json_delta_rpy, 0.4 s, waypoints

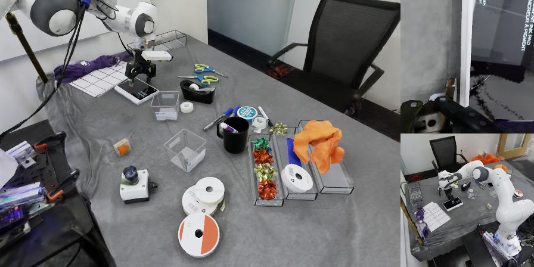R 575 262 18, -37 -8 -93, -91 -18 38, 89. Camera 267 -716 612, 39 62 -68, 82 -58 -5

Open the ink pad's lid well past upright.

{"arm": {"position": {"x": -6.6, "y": -1.4, "z": 0.1}, "rotation": {"roll": 0.0, "pitch": -0.1, "yaw": -0.1}, "grip": 0.99}}
